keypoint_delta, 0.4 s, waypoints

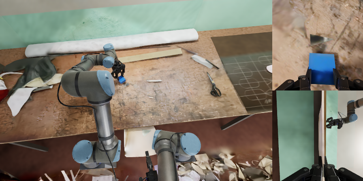R 53 1069 126, -20 -2 98, 0 -100 -2, 4. L -158 1003 727, 19 96 -23, -76 0 -65, 44. Camera 1039, -2 86 51, 100 2 0

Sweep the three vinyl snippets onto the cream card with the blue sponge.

R500500500500496500500505500 L545506459519499522462499463
